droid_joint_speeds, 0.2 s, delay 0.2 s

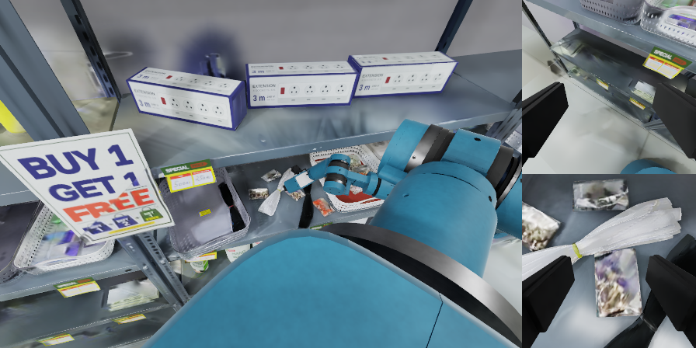R joints 86 -55 74 110 10 -68 -139, 373 -604 54, 55 -13 -83, -23 -97 0, 61. L joints -98 -63 166 -123 36 87 -76, 487 300 117, 78 0 -62, 0 -100 0, 72. Torso joints 413. Base. Head -49 46. Camera 40 -44 772, 46 -52 -72, -75 -66 0

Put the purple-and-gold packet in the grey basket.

[0.06, 0.07, -0.02, -0.03, 0.14, 0.00, -0.07, 0.17, 0.00, 0.00, 0.00, 0.00, 0.00, 0.00, 0.00, 0.00, 0.000, 0.000, 0.000, 0.00, 0.00, 0.00]
